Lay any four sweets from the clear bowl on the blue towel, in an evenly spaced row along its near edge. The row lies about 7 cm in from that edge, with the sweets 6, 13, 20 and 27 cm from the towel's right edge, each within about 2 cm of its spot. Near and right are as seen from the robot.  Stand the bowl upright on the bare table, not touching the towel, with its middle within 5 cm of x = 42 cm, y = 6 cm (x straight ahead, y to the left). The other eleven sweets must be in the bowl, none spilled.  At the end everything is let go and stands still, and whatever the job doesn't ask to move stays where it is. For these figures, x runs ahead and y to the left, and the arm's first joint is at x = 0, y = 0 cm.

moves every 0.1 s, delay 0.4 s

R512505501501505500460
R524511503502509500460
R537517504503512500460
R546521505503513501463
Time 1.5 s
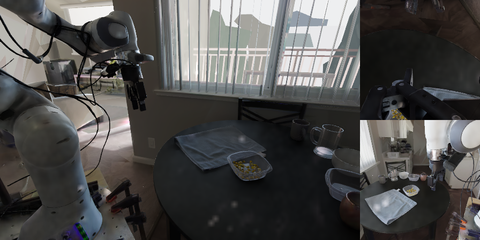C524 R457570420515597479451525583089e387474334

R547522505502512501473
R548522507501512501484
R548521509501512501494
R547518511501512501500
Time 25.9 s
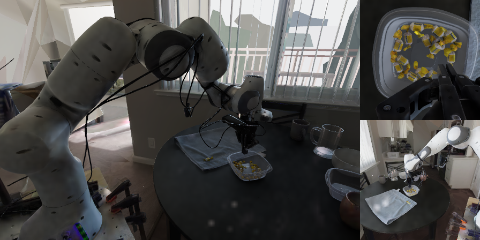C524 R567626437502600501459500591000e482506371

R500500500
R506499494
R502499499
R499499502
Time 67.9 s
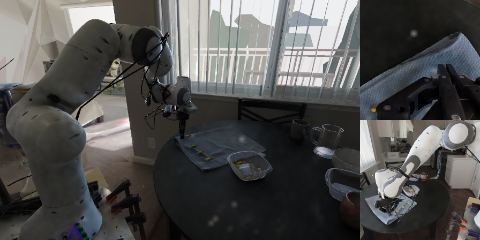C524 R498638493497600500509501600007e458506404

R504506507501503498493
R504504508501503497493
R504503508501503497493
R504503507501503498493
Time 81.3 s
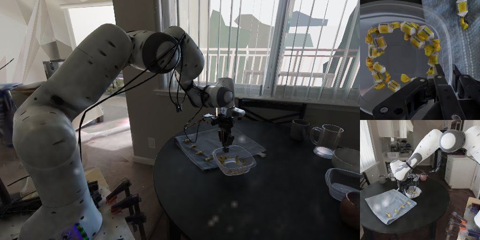C524 R548634449504597477477523595016e472508392

R443489476
R442489475
R445489476
R444489475
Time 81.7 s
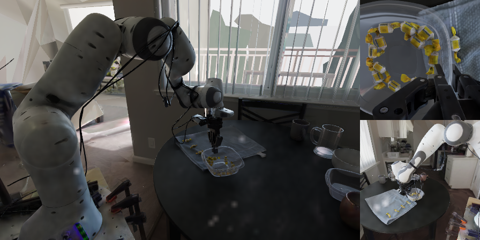C524 R535634447504597477477524594016e466500391

R443489475
R447490475
R446490475
R445490475
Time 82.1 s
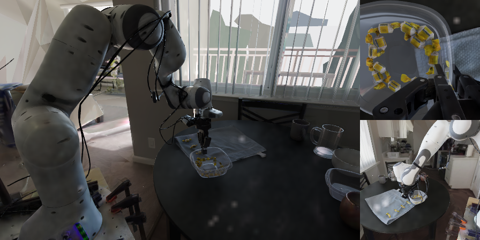C524 R521633445504597476477524594016e460494389

R448490476
R448498476
R450506476
R461507477
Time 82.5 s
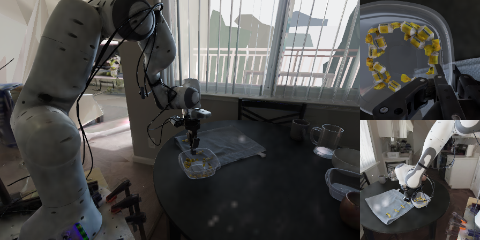C524 R508633443504597476477524594016e455489387

R473508479
R484507482
R491507484
R493510485
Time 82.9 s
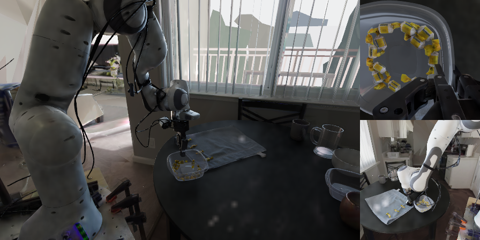C524 R495635441504597476477524594016e451486387

R494510486
R494510486
R495508487
R495505487
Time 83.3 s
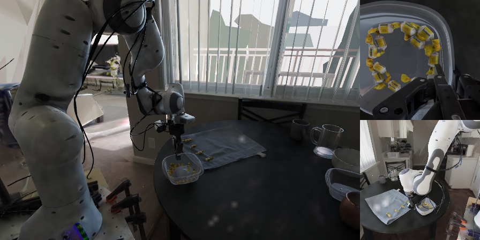C524 R493638440504597476477524594016e451486387

R496502488499499499534
R496501488499499499534
R496500488499499499534
R495500487498499499524
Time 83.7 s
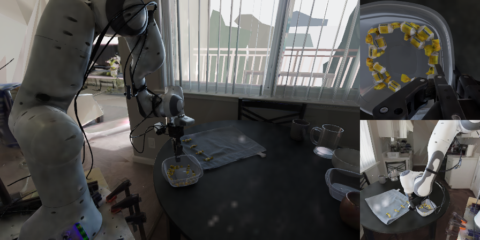C524 R492640440504597476477524594016e451487388

R495492490498499499514
R495484493
R494466497
R494449499
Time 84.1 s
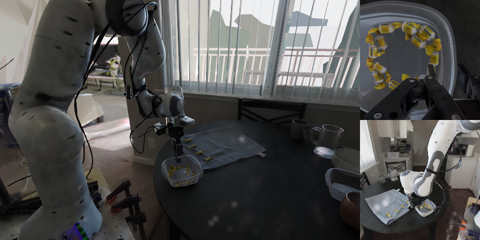C524 R493640439504597476477524594045e451487388

R492434501498499500539
R490426502498499500539
R489435499498498501536
R489448495498498502526
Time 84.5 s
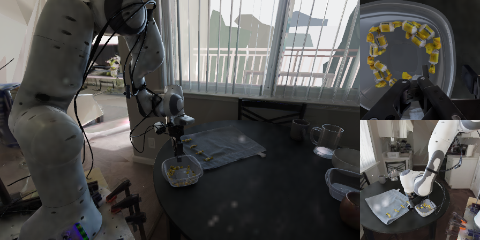C524 R493636440505597477477524594050e449485386

R490468491498498502516
R491484489497498503506
R491493488497498503500
R491497488497498503500
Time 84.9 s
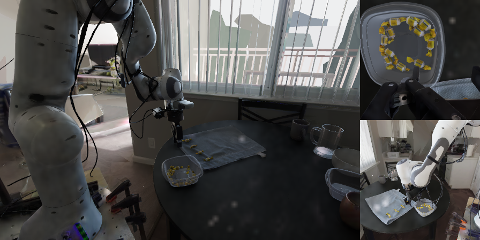C524 R493618444507597477478524595082e443479380

R491497488497499503500
R491497489497499503500
R493497490498499502500
R495496493
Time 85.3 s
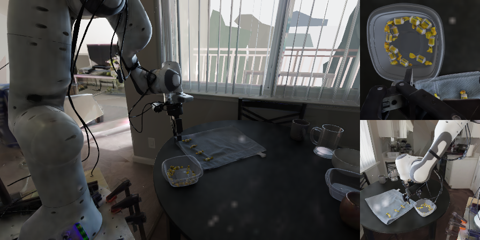C524 R493615444507597477478524595089e440477378

R497496495
R498497496
R499498498
hold
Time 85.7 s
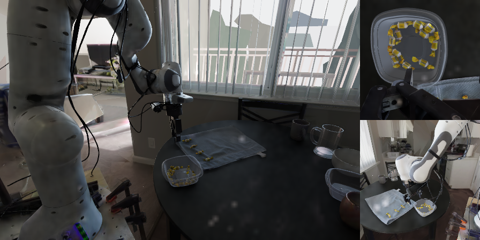C524 R491615442505597475477526594089e440477378

hold
hold
R501501501
R501501501
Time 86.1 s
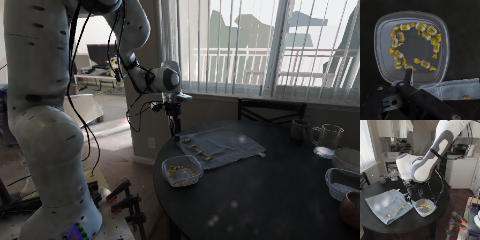C524 R490614441505597475476526594089e439476377

R501501501
R501501502
R501501502
R501501502
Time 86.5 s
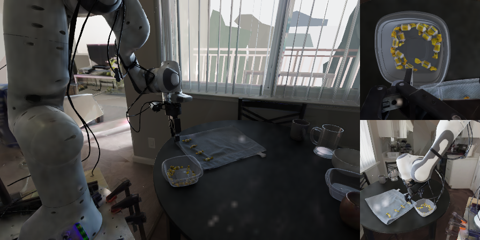C524 R490614441505597475477526594089e439476376

R501501502
R501501502
R501501502
R501501501
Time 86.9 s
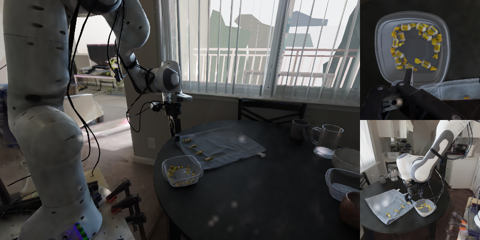C524 R490614441505597475477526594089e439476376

R501501502
R501501502
R501501502
R501501502
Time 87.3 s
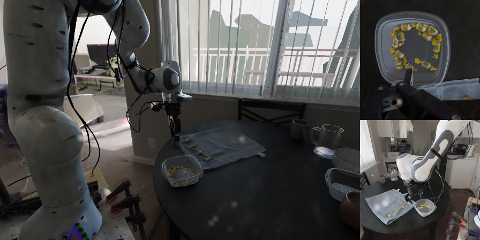C524 R490614441505597475477526594089e439476376

R501501502
R501501501
done
